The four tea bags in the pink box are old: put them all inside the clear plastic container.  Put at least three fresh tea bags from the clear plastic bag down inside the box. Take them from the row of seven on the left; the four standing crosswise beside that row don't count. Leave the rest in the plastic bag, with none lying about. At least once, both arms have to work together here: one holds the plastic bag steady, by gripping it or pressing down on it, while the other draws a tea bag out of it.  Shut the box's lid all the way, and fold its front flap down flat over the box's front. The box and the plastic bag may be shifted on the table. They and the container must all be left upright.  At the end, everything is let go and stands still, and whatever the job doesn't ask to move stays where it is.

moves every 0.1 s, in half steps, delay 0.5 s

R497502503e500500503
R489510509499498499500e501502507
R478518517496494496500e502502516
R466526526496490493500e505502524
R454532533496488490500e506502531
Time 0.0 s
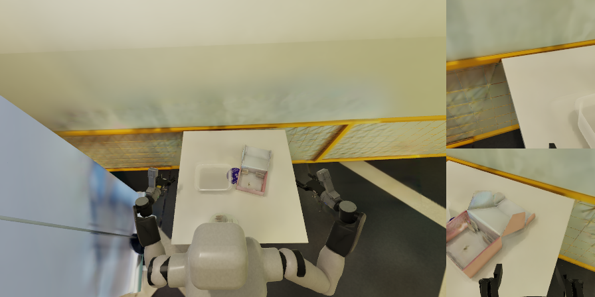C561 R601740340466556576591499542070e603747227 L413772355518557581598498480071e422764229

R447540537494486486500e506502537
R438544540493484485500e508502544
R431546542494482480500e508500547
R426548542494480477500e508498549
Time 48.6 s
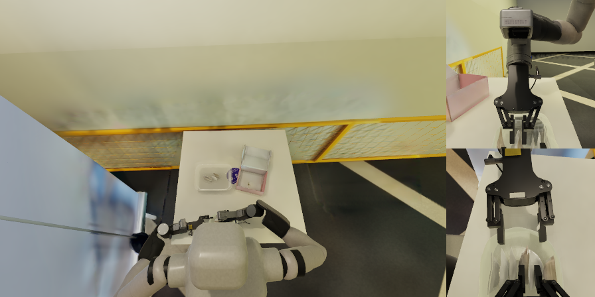C561 R490796294431572493490500600011e601751252 L482791290597514518518501402045e397743211

hold
hold
hold
hold
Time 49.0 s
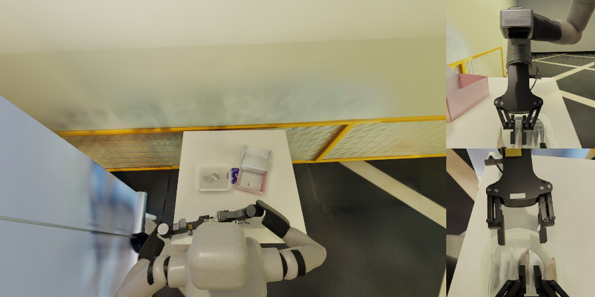C561 R489796294431572493490500600010e601751252 L482791290597514518518501402045e397743211

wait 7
R500500500500500500491
R500500500500500500491
R500500500500500500492
hold
hold
hold
hold
hold
R500486500
R500474500500500503491
R499440501
R499416501500500506491
R500402511503502508491
R506406520504504507491
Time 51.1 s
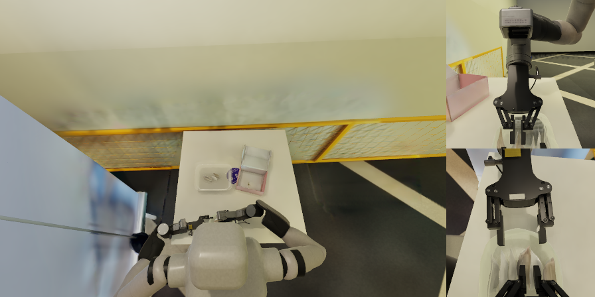C561 R489796294431572493490500600009e601751252 L482791290597514518518501402045e397743211

R516428541504512504491
R523448559504520504491 Le490494507
R538472590503530503491 Le490492507
R548486611501538501491
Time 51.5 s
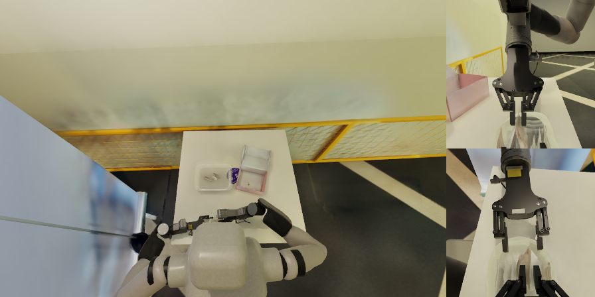C561 R489785294429570492491502600009e601750254 L482791290597514518518501402045e397743211

R561496627500546500491 L499486499
R565496625500548500491 L499472499
R576496622500550500491 L483450497499500507500
R582494616499550501491 L470436496497498514500
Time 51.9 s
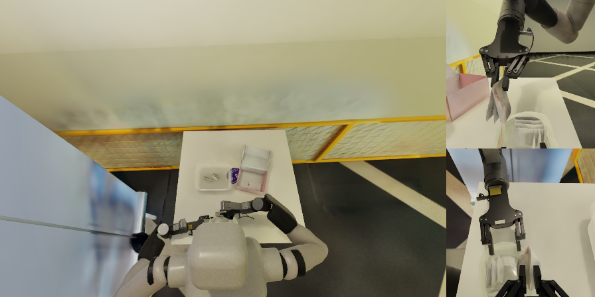C561 R493772303427569501502500600009e602749255 L482791290597514518518501402045e396743211

R592496609497550500491 L449444486496500527500
R597494604497552497491 L433456477493500538500
R589492590500546497491 L426462475493500544500
R573490577500538500491 L430464471491502544500
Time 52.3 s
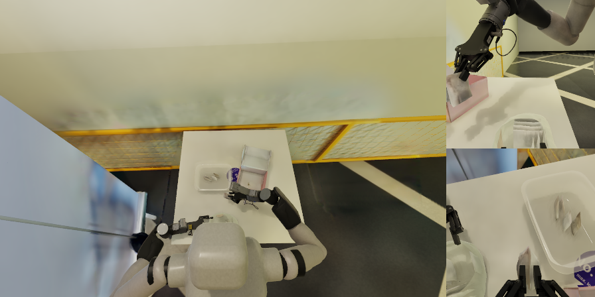C561 R506772329432569525534499594009e600750255 L482788290597516518518499402045e393738211

R550492552500526500491 L449472478493500533500
R530490535501516501491 L469476492499498518500e525496454
R512492517501506501491 L487486496500500506500e517508474
R503494506 L499490504
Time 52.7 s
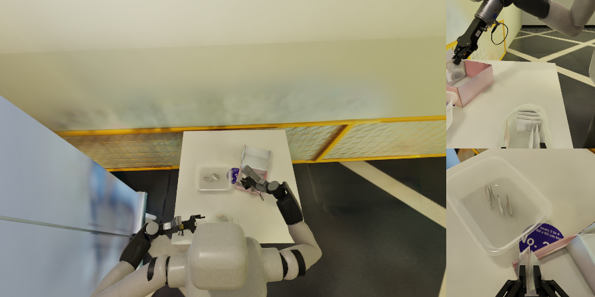C561 R525772350447572546566500576009e596754255 L469779288591538519520500402045e383720208

R499494501 L501494504
R499496501 L501494504
R499496501 L503494503
R499496501 L503494503
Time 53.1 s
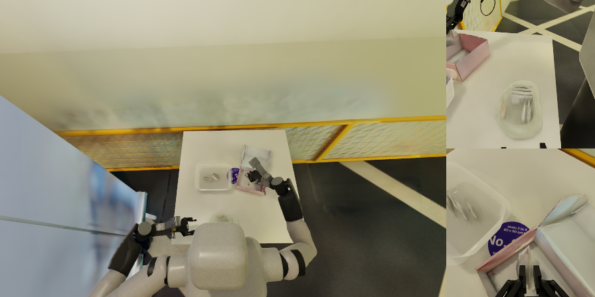C561 R535772360456572553577500564009e593756257 L460775284581556516520499402045e384710200

R499496501 L501496501
hold
hold
hold
hold
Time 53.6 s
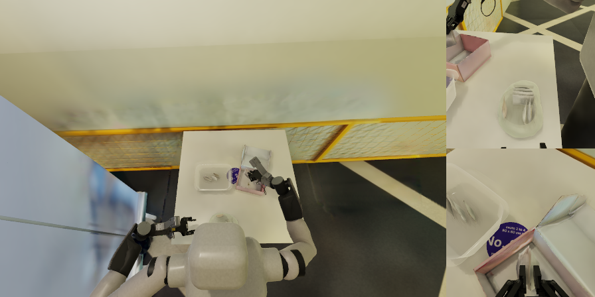C561 R535771360456572554577500563009e593756257 L460774284581556516520499402045e385711199

R499512501
R499524501
R497556503
R496580504
R493594501
R493594501
R494572500497500500523
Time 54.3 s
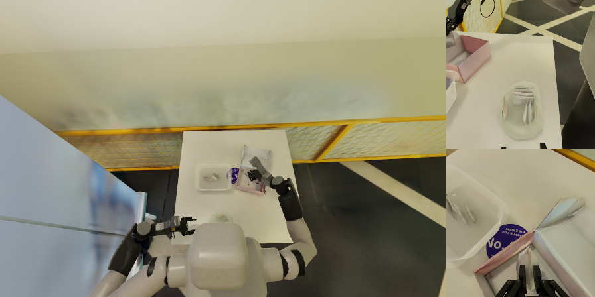C561 R535772361456571554577500564009e593756257 L460774285581556516520500402045e385711199

R497550497497502500523
R497526497499502499518
R497514494
R499514493
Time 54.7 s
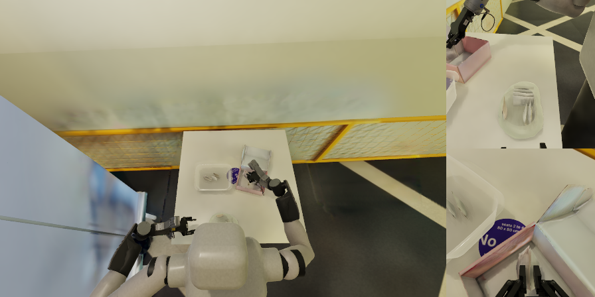C561 R535785363456571555577499564009e590758254 L460774285581556516520500402045e385711199

R499514493
R499514493
R499514493
R499514493
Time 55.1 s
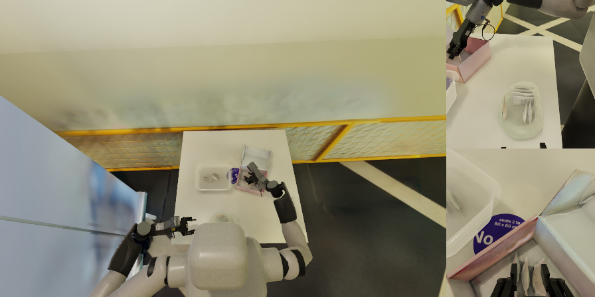C561 R534792364456571555578499563030e588759252 L460774285581556516520500402045e385711199

R499514493
R499500493
R499484493
R500446497500500503500
R503410506506502506500
R513406521514508508500
R514418528521512512500
R527450541518526510500
R537478550514536508500
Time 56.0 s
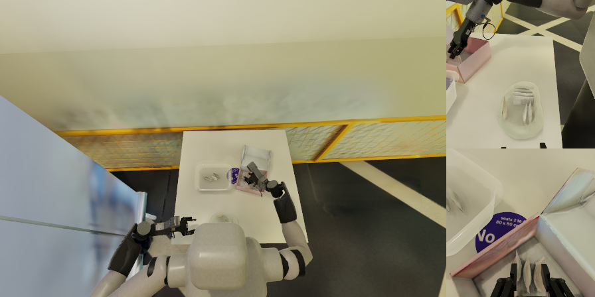C561 R534791362457572554578500563031e588759252 L460774285581556516520500402045e385711199

R546486565513546510500
R555490573513552510500
R563496584506554511500
R570502591500554514500
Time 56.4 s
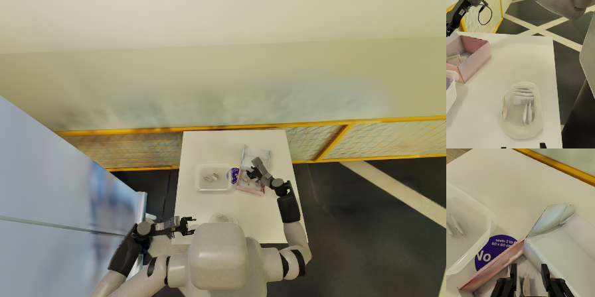C561 R537773367457563565582498557031e586760253 L460774285581556516520500402045e385711199

R579510594492550517500
R580520592483544520500
R584524588478538520500
R579524585475534520500e486436620
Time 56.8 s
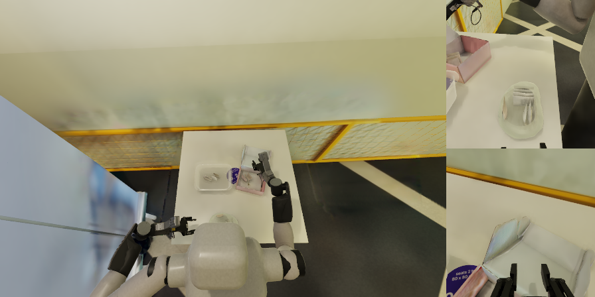C561 R547770379476555580595498530031e572766253 L460774285581556516520500402045e385711199

R561532560473522516500
R546538536472512512500
R530534515477504509500
R516524504483500506500
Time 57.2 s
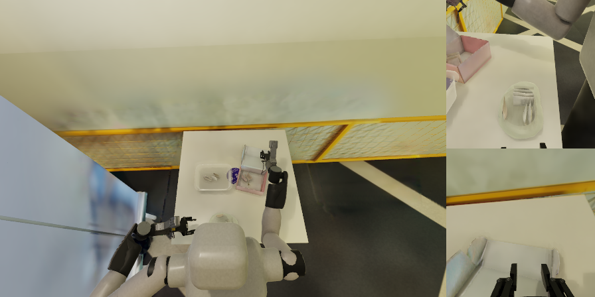C561 R567774399502560580599509491031e555763272 L460774285581556516520500402045e385711199

R508514500490500502500
R503506500
hold
hold
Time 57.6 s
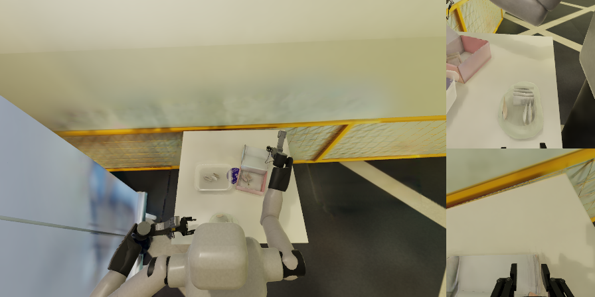C561 R578781409506574568595516475031e555753289 L460774285581556516520500402045e385711199

hold
hold
R501518501496498501500
R501532504490498504500
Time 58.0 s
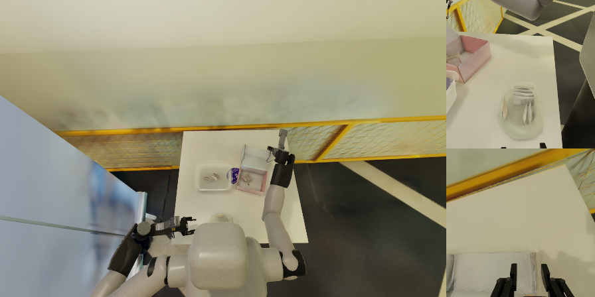C561 R579784410504578562595516474031e557749294 L460774285581556516520500402045e385711199

R504552510483498506500
R502564516480496506500
R502556513482496504500
R503540511486498503500
R503516508493500501468
R500502503499500501468
R500496503500500500481
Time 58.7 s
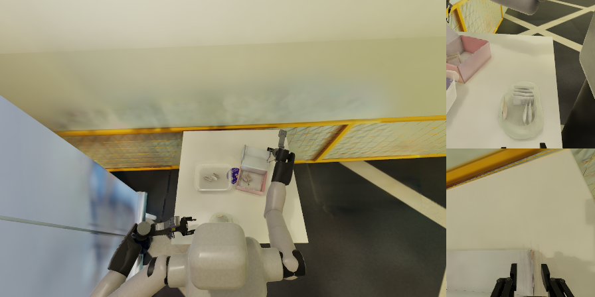C561 R580791410501583556595517473031e559746296 L460774285581556516520500402045e385711199

R501498501500500500495
R501498501500500500496
hold
hold
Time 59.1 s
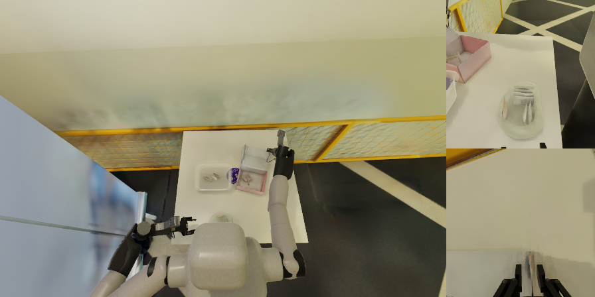C561 R580800412498588548595516473012e563737303 L460774285581556516520500402045e385711199

hold
hold
hold
R500480506508500497509
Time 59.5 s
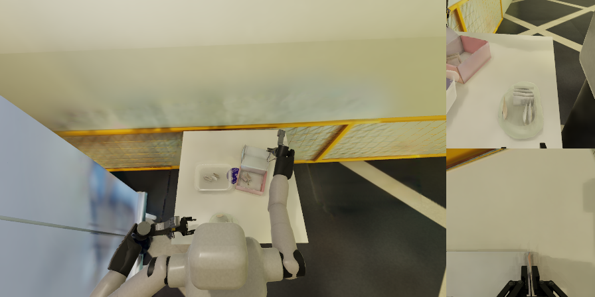C561 R580800412498588547595517473004e563737303 L460774285581556516520500402045e385711199

R502460510518500496500
R499450507525500494500
R499450501525500494500
R497444497528500494500
R497436494532500493500
R494428486535500493500
R494424480537500491500
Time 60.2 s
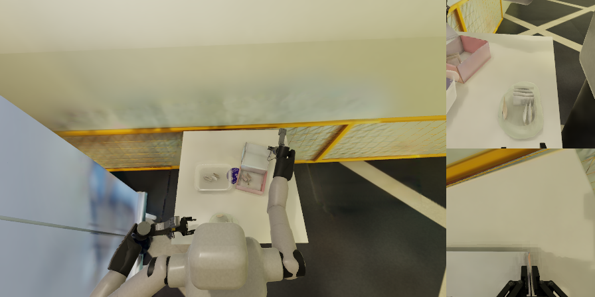C561 R581793414501583555595516474005e562741300 L460774285581556516520500402045e385711199

R491422469537500491500
R490420459537500491500
R485420446539500491500e502548412
R484422437541502490500e507544404
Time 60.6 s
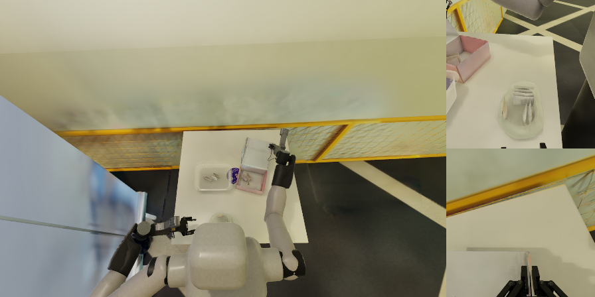C561 R582779415505569572596516478005e560751291 L460774285581556516520500402045e385711199

R482432421539502488500
R479436413541500490500
R473450401538498490500
R475458394534500491500e513514367
